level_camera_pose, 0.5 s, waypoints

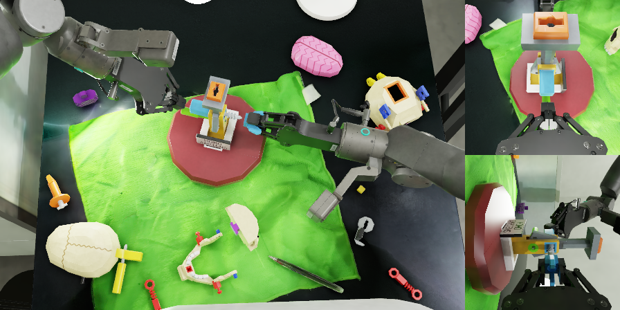R 33 797 311, -97 0 24, 0 -100 -1, 17. L -84 796 341, 69 71 -16, -24 1 -97, 0. Camera 891, 0 95 31, 100 0 0
R508699328403500524500400499017 L479699335569571484476501403000

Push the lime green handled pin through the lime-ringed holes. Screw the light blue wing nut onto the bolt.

R508699328403500524500400499000 L481699335569571483476500403000
